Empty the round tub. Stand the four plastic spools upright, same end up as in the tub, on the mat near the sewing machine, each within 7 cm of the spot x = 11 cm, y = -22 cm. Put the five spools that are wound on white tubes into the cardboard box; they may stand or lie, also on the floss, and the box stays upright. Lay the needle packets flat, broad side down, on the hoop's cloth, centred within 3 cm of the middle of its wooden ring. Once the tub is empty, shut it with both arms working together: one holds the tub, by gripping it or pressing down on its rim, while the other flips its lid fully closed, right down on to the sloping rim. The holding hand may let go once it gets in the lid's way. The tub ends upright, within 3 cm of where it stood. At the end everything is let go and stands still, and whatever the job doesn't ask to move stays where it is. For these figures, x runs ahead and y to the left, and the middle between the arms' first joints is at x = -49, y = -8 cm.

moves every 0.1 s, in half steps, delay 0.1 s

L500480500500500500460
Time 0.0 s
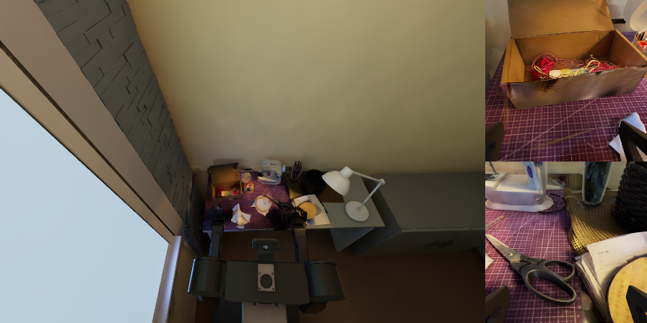C551 R574790385501537593600498499099e583787265 L461790391503536593600500496099e446787271

R494500499 L502454506503500500460
R494500499 L520428515501504504460
R496498501 L537416524498510507468
R496498501 L557420541496516511484
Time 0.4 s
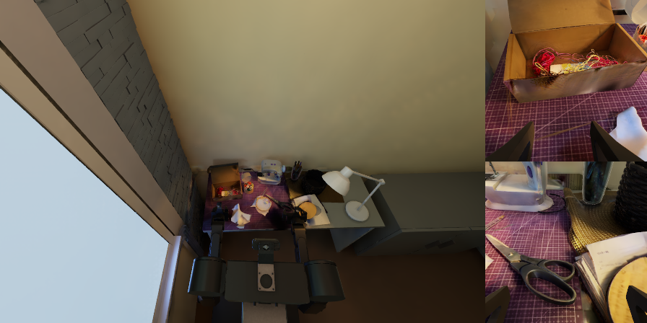C551 R574790385501537593600498499099e583787265 L462787390503544590600502496043e446787274

L567444544491520518500
L573468541487522519500
L573478541484522518500
L549484532490514510500
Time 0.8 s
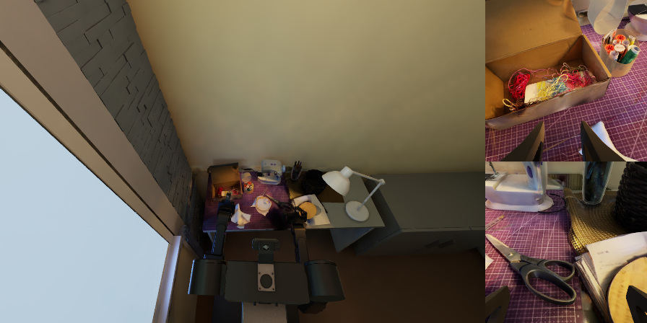C551 R574790385501537593600498499099e583787265 L476778397510556582597513480031e446786290

L548488533492514512500
L558496533483516517500
L552488535489514512500
L557478539492514509500
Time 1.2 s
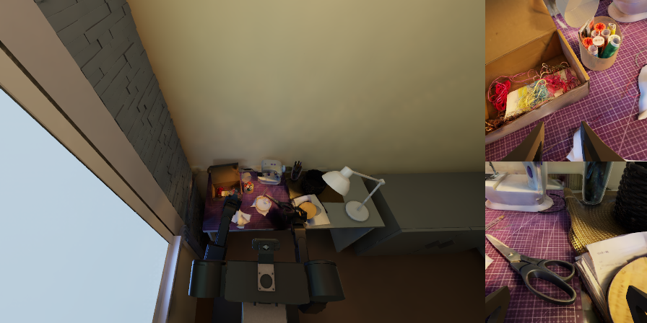C551 R574790385501537593600498499099e583787265 L483778401510564576594519471031e447784302

L568494532481518515500
L562492532488516510500
L562480538491514508500
L565494532481518515500
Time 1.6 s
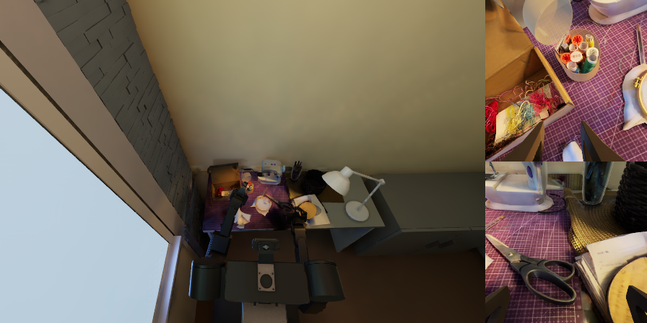C551 R574790385501537593600498499099e583787265 L492777406510574566588525459031e452780316

L561492530488516510500
L559486534491514508500
L552502529485516513500
L544502526488512507500e507466553
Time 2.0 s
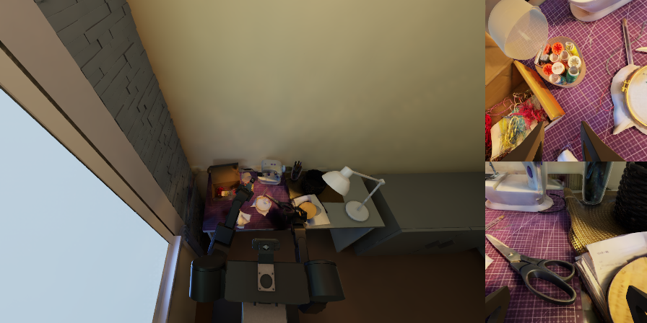C551 R574790385501537593600498499099e583787265 L502778411508583556581527447031e456775325

L533502527e499474537
L514520527
L510530525
L507518525
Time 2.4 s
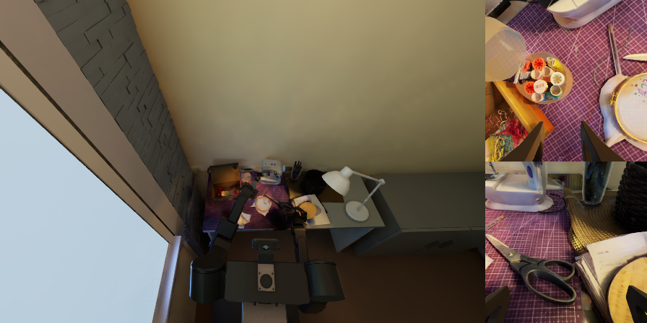C551 R574790385501537593600498499099e583787265 L507781414510584554579526445031e457772330

L504502520
L501498517
L504500517e488486517
L505502519e487484519
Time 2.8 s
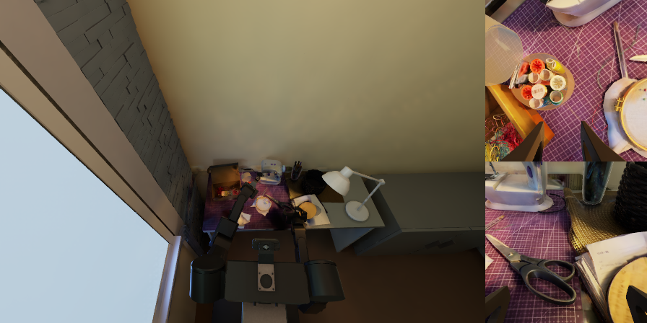C551 R574790385501537593600498499099e583787265 L507784416510584553580525445031e457771331

L505504519
L494506521
L493508516
L494500515
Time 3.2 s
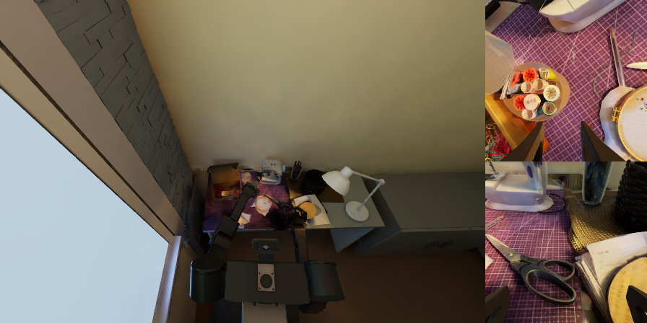C551 R574790385501537593600498499099e583787265 L510786418511584553579525444031e457770333

L493494513
L494490512
L494490512
L494492512
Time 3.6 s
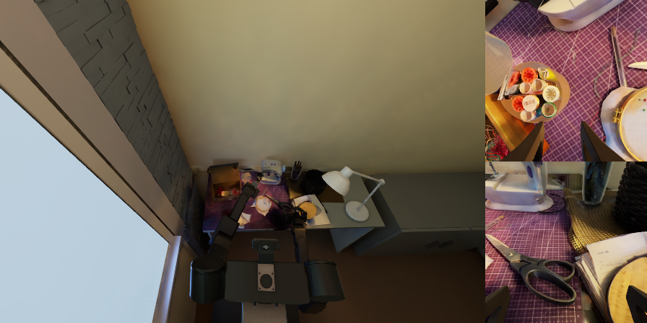C551 R574790385501537593600498499099e583787265 L510786418511584553579525444031e457770333

L492494509
L493500504
L496502501
hold
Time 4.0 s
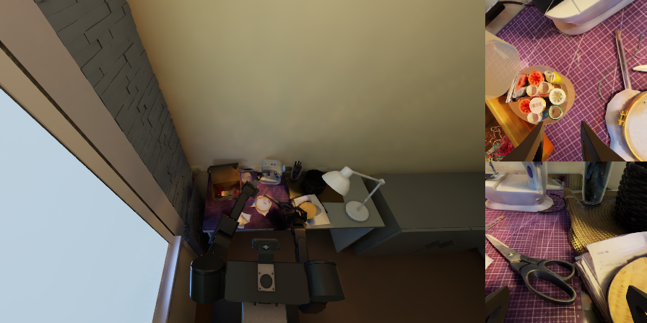C551 R574790385501537593600498499099e583787265 L509785419510583554579526445031e457769334

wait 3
L497500505
L493502511
L487502513
L489502509
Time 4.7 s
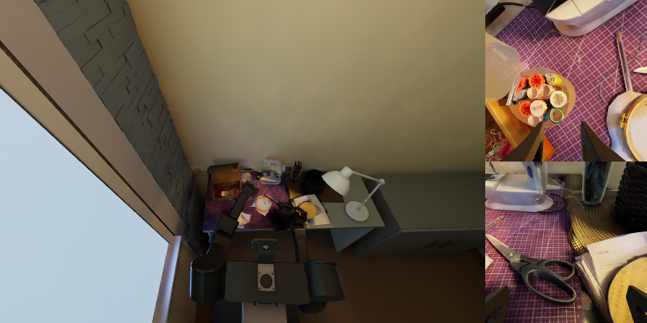C551 R574790385501537593600498499099e583787265 L509785420511583554579526445031e457768335

L493502504
hold
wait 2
R500500500500500500495 L498504504500500500495
R500500500500500500495 L499508508500500500495
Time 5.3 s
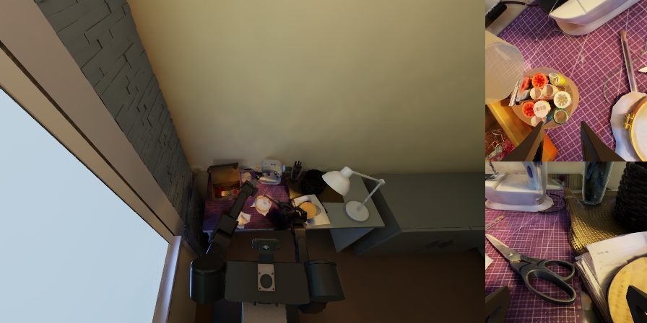C551 R574790385501537593600498499097e583787265 L508786421510583554579526444030e456768335

R500500500500500500495 L499512508500500500495
R500500500500500500495 L499512508500500500495
R500500500500500500495 L495522507
R500500500500500500495 L494530508
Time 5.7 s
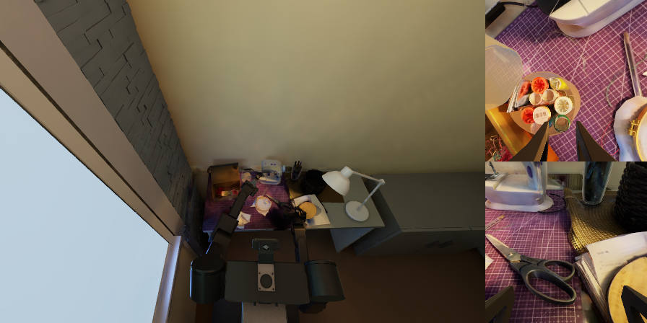C551 R574790385501537593600498499089e583787265 L508788423512583555579526444021e456768335

R500500500500500500495 L491530505
R500502500500500500495 L490526503
R500500500500500500495 L493518501
R500500500500500500495 L496512498
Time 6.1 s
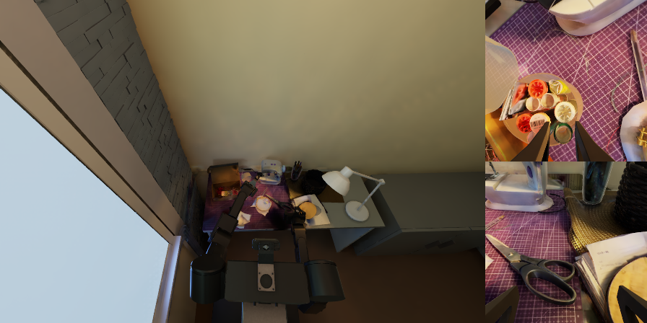C551 R574790385501537593600498499083e583787265 L507792424512583555579525445021e456768335

R500480500500500500495 L497508497500500503495e490496503
R500462500500500500495 L497506497500500503495e490496503
R485436510506496501495 L504490499500500503495
R469424522506494501495 L515470503500498500495
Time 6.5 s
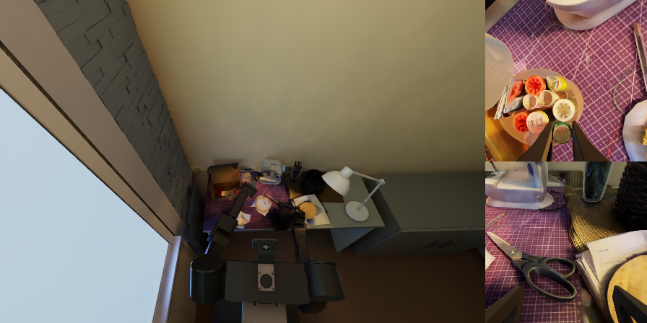C551 R573787385501540592600498500074e583787266 L507793424510584554579526444016e455767336

R469432525508494501495 L525466503502500499495
R453452531510488502495 L527462501503502497495
R437478533505486503495 L530460499503502497495
R437482536505486503495 L534456498503502495495
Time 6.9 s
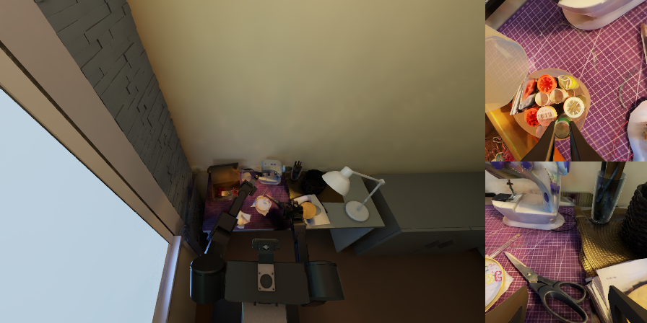C551 R568778389496536593600498505067e583788272 L505790424507584553579528445012e455766337

R434492539503484503495 L540452498503504495508
R435500540501484502495 L542452497503504495500e512484518
R430500541503484503495 L540454498503504495500e511482520
R428500541503484503495 L537450498503504497500
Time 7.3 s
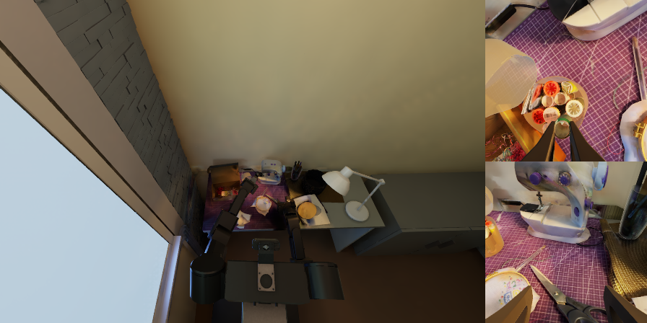C551 R554776398485534593599499517059e580788282 L508783425508584554579528446013e456763340

R430504541503486503495 L533450496
R430502541503486503500 L540448496503504495500
R431502538500484503500e495490553 L511458501504504486500
R431502538501484502500e499488555 L478472508504502479500e460494499
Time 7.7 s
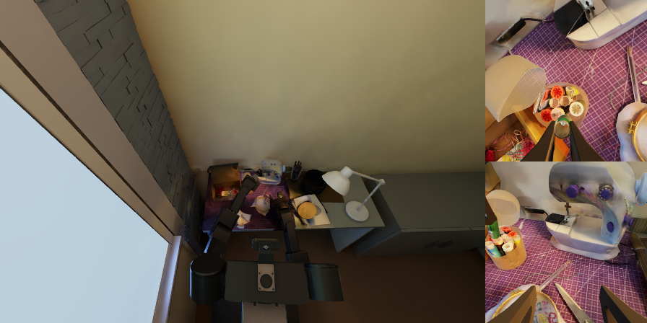C551 R543776404476532592597500525054e577787290 L509777425508584554579527445013e455761342

R433500542503484500500 L442482514502498480500e442496493
R462506526500490500500 L438494512502496493500
R458504524501490502500 L443492513502494490500
R442502530503488503500 L455494508502500483500
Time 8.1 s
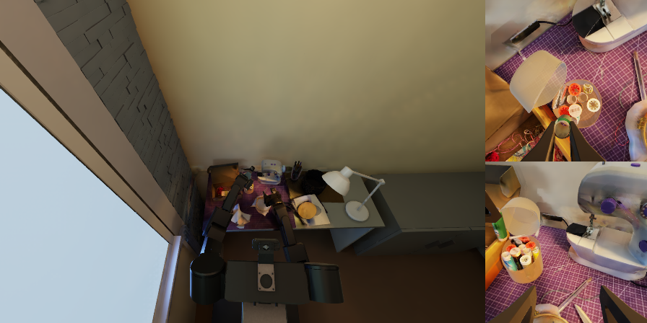C551 R534776410469530590594499533054e577785299 L501774428517582554582519446013e448760341

R428498538501484504500 L439498511502498480500
R446498526500488503500e498484545 L434502510501494489500
R453502528500490500500e503482544 L439508508500496490500
R443506531502486499500 L451510506499500483500
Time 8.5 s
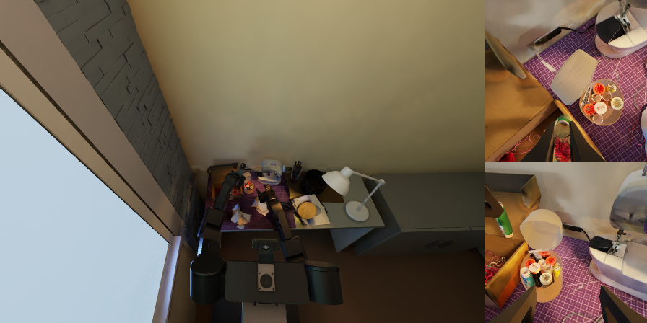C551 R522775416460527588591501541054e574783307 L490770432525578558584512447013e440759340

R446506541502486499500 L432516509496496483500e449492485
R439510542501486502500 L422522509494492487500e449490485
R434514539500486503500 L438522507495494494500
R446516529498488501500e491474549 L474514503496498493500
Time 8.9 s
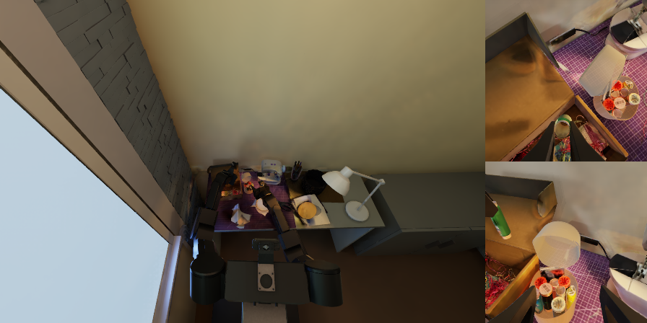C551 R513775424453525584587499549054e573779316 L479770434533574558585503448013e433758338

R463522525e499476540 L494512499
R478526523 L497508497
R486530521 L497508497
R488524517 L499506496
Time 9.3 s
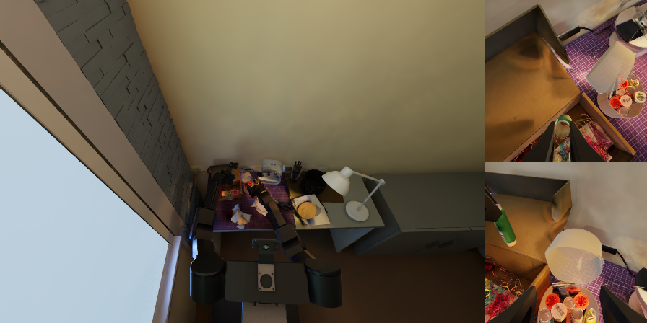C551 R507780429449525582585499553054e571775323 L477771435534574558585501448013e431758337

R482516512 L499508496
R479508509 L499506496
R482508510e502484522 L497504497
R485510510e503484523 L500504497
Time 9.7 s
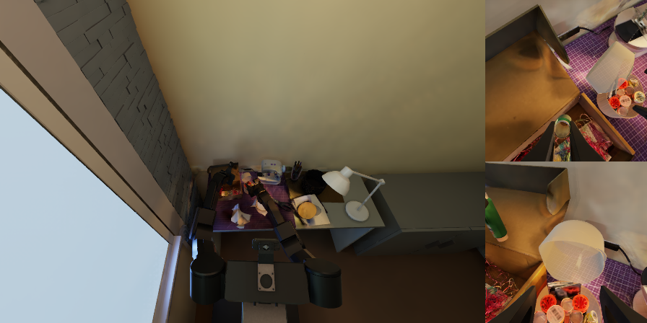C551 R505782431450524583586501552054e570773326 L477771435535574558585501448013e431758337

R488510510 L500504497
R502514512 L500504497
R501510507 L500504497
R498502504 L500504497
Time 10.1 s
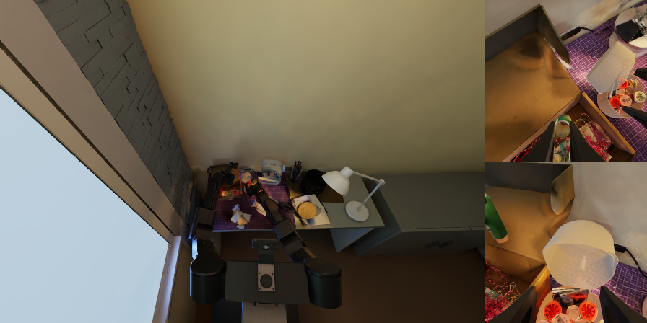C551 R503784432449525582585501553054e570771328 L477771435535574558585501448013e431758337

L502504499
R498498504
hold
hold
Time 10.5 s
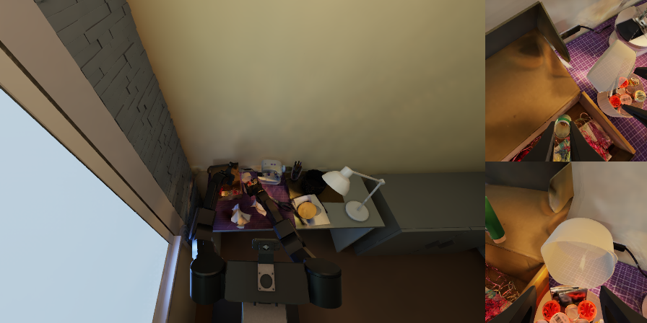C551 R503784432449525582585500553054e570771328 L477771434535574557585500448012e431758337

hold
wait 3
R495504507500498500495 L500518500
R489508512500496500495 L502536499
R490510513499496498495 L497566497
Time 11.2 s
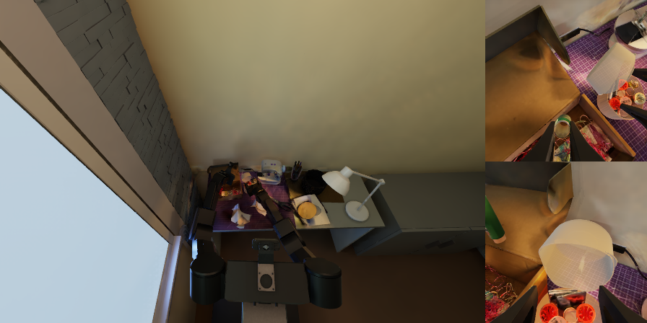C551 R503784434448525582584499554050e570770329 L477772435535573558585500448012e431758337

R486510509499498498495 L498578494
R485508504498500501495 L499568493
R483512501 L502554496
R486514501e500488513 L504542499
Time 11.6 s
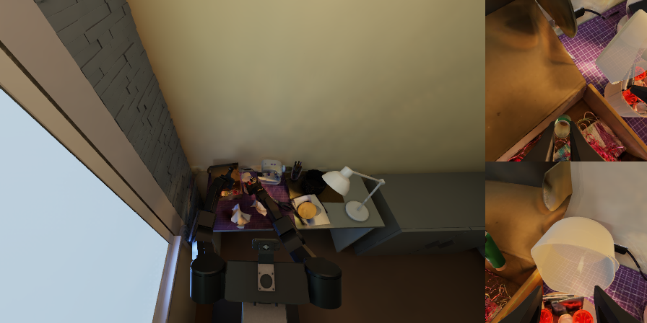C551 R502786436448525581584499554043e569768332 L476785434535573558586500449012e431760334

R490512500e504488515 L506534498
R494510499 L507532496
R505512503 L509528498
R507512502 L509520498
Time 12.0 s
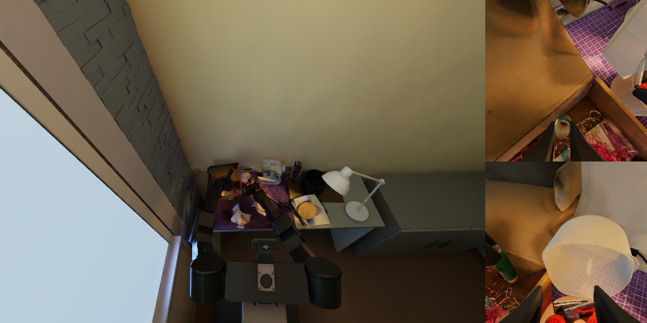C551 R499787436447524581584500555043e569767334 L475789435535573558586500449012e431761334

R504508502 L509512498
R503504500 L510506500
R503504500500500500495 L510504500500502500514
R503502500500500500495e507494505 L510504500500502500511
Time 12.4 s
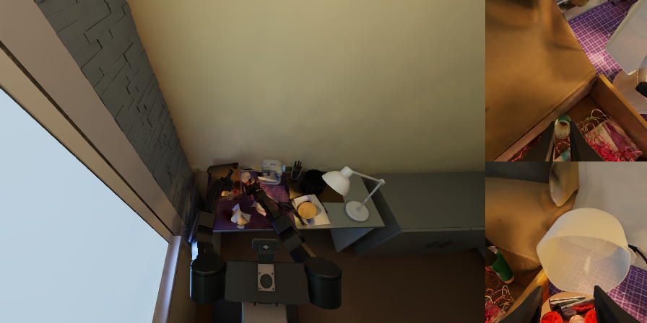C551 R500788436447525581584500555041e569766334 L475790434535574558586500449017e431761334

R503504500500500500495e507494505 L510504500500502500506
R506504501500500497495 L507504499
R510504502499502498495
R507500502500500500495
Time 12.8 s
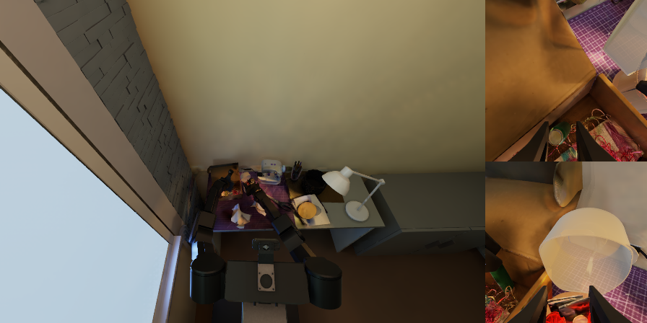C551 R499788436446525581583500555033e569766335 L475791434534574558586500449023e431761334

R504500502500500500495
R504500502500502500495
R500500500500500500495
R496500498500498500495
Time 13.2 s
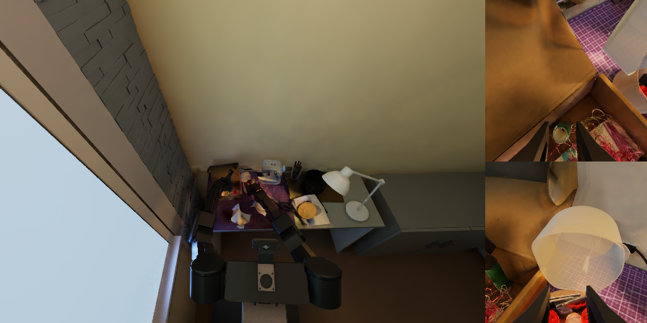C551 R500789436447525581584500555030e570766335 L475791434534574558586500449023e431761334

R497500500500500500509
R506486498504500502500 L499486496
R513470494507500505500 L496470493
R513476494507500505500 L496472495
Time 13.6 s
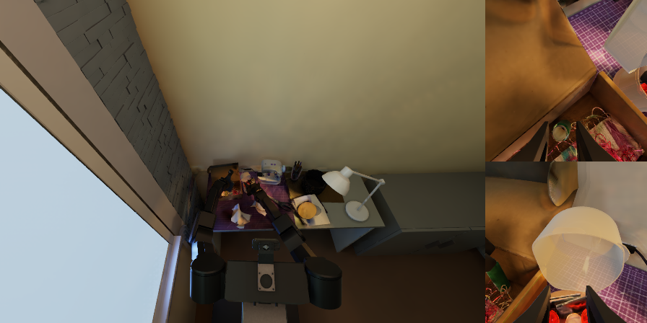C551 R501786437447523582584499555030e570766335 L475791433534576556585501448023e431761334

R503486495 L501476502
R495504494 L498486501
R495504494 L498488501
R496504495 L498490501
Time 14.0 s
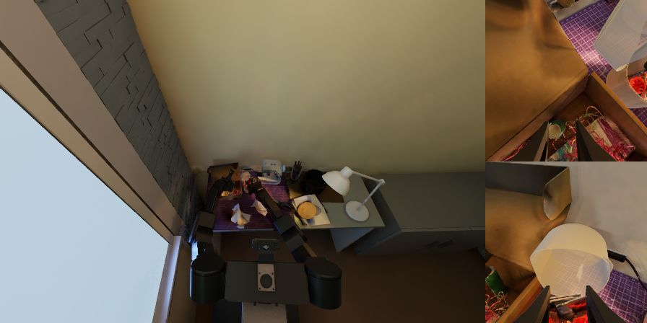C551 R502784437447521582584498555030e572766334 L476789433534575557585501447023e431761333

R495504494 L498488501
R495504494 L498492501
R496500495 L500496500
R496496498
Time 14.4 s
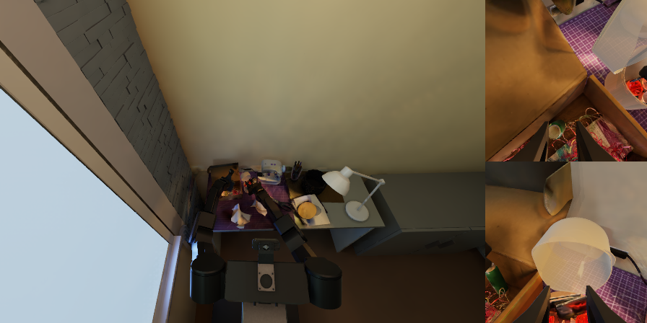C551 R502786436447522582584499555030e572766334 L476788433535574557585500448023e431761333

R497494500
hold
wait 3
R503484497505500503500 L493476488
R505470493509500505500 L485452479
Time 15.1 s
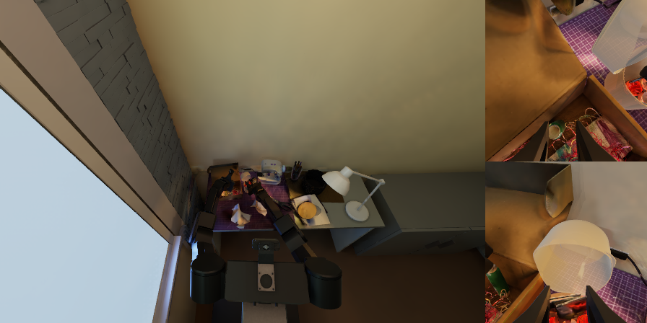C551 R502784436447520582584499555030e572767334 L476788433535574557585499448023e431761333

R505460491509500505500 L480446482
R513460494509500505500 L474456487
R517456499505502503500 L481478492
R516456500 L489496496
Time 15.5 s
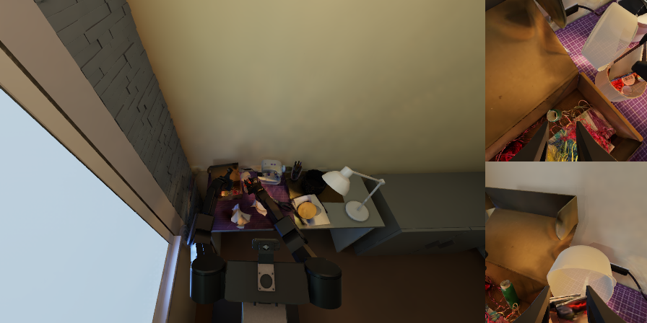C551 R501777434445514582583500555030e573768332 L475779429536574557585499447023e429762331

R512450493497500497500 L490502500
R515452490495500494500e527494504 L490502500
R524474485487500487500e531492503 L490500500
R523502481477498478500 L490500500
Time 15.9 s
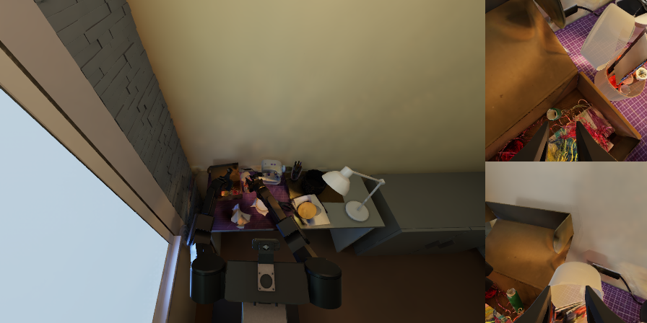C551 R504770432446520582584502554029e576768332 L475779429536574557585499447023e428762331

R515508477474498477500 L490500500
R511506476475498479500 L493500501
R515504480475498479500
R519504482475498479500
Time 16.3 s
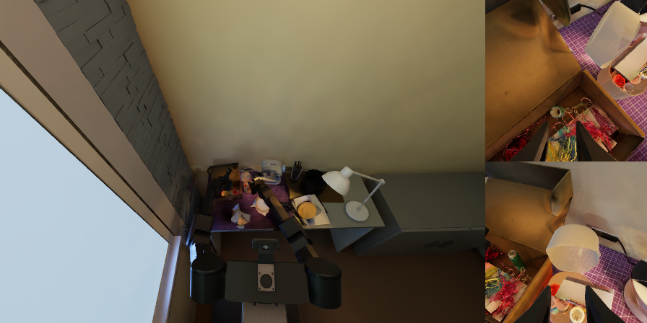C551 R508775426452550572584502555029e579767332 L474779429535574557585500448023e428762331

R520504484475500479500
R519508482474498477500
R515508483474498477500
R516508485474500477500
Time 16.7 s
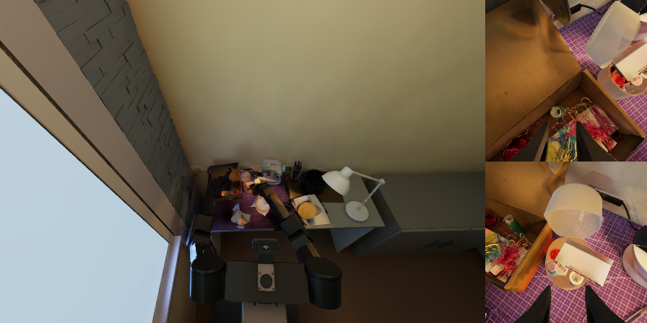C551 R511778421461571558584501555029e580764335 L473779429535574557585500448023e428762331

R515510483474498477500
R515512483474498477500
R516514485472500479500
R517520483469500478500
